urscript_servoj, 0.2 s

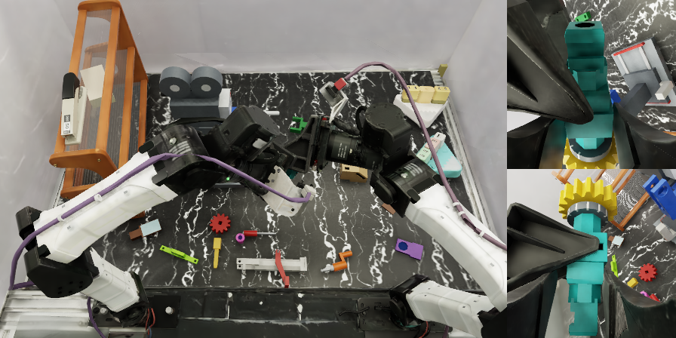R joints 31 64 56 0 -40 41, 225 -22 322, 32 94 -11, 63 -30 -71, 45. L joints -62 86 102 -64 -10 74, 229 5 317, 46 -49 -74, -57 48 -67, 40. Camera -172 -4 921, 52 4 -85, 2 -100 -4
servoj([0.5355, 1.1222, 0.9821, 0.0004, -0.7049, 0.7141]) # right
rq_move(124) # right
servoj([-1.0758, 1.4979, 1.7845, -1.1248, -0.1741, 1.2944]) # left
rq_move(139) # left

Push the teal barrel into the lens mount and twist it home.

servoj([0.4679, 1.0789, 0.9784, -0.0575, -0.7667, 0.7062]) # right
rq_move(121) # right
servoj([-1.0730, 1.4932, 1.7839, -1.1141, -0.1673, 1.2992]) # left
rq_move(255) # left
